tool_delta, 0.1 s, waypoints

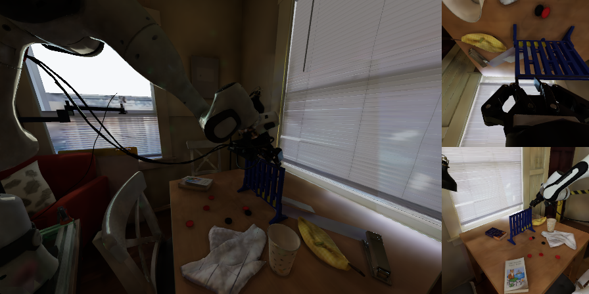R 212 186 493, 58 77 26, -42 1 91, 46. Camera 453, 0 24 97, 100 0 0

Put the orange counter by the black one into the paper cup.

R572522482505518494499
